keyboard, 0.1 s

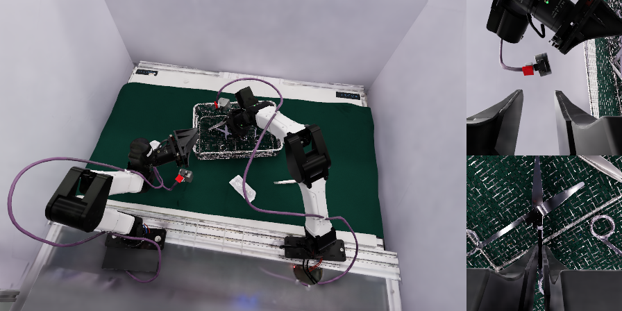R 3 879 580, -51 82 26, 49 3 87, 4. L -133 742 488, 92 1 39, -1 100 -1, 33. Camera 932, 0 88 48, 100 0 0

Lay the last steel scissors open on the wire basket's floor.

R> f3 x4
